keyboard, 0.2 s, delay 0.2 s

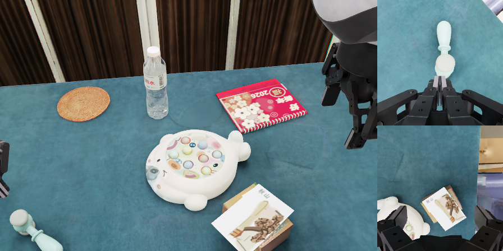R 223 355 344, 1 100 -1, 9 -1 -100, 85. L -378 533 346, 25 95 -17, -57 0 -82, 1. Camera 665, -1 72 69, 100 2 0

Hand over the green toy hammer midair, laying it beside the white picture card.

L> a3 x1
